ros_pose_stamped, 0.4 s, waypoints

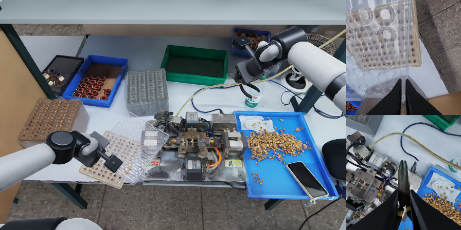R 584 -190 370, 44 25 -86, 49 -87 0, 15. L 371 301 192, 16 13 -98, -85 52 -7, 5. Camera 19 29 877, 62 1 -78, 1 -100 0
right_pose: {position: {x: 0.5838, y: -0.1902, z: 0.3699}, orientation: {x: -0.934, y: -0.244, z: -0.251, w: 0.068}}
right_gripper: {position: 0.0150}
left_pose: {position: {x: 0.3709, y: 0.3007, z: 0.1919}, orientation: {x: -0.491, y: 0.865, z: 0.016, w: 0.104}}
left_gripper: {position: 0.0045}

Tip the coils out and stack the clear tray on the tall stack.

right_pose: {position: {x: 0.5837, y: -0.1903, z: 0.3702}, orientation: {x: -0.934, y: -0.245, z: -0.252, w: 0.068}}
right_gripper: {position: 0.0000}
left_pose: {position: {x: 0.3795, y: 0.2445, z: 0.2016}, orientation: {x: -0.446, y: 0.886, z: 0.010, w: 0.129}}
left_gripper: {position: 0.0000}
